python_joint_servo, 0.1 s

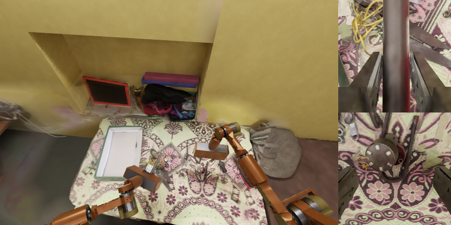R joints 144 -92 -94 -63 7 92 27, 602 -201 141, 0 1 -100, -11 -99 -1, 53. L joints 56 95 -39 -81 14 64 -48, 522 95 144, 45 -21 -87, -42 -91 0, 17. Base. Camera 255 1 995, 62 0 -78, 1 -100 0
right.servo_j([2.520, -1.600, -1.633, -1.103, 0.122, 1.601, 0.475])
right.gripper.move(0.053)
left.servo_j([0.970, 1.654, -0.689, -1.413, 0.240, 1.118, -0.835])
left.gripper.move(0.017)
base.move(0.000, 0.000, 0.000)

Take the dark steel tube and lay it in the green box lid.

right.servo_j([2.512, -1.510, -1.648, -1.064, 0.205, 1.553, 0.261])
left.servo_j([0.987, 1.619, -0.756, -1.434, 0.252, 1.128, -0.889])
left.gripper.move(0.000)
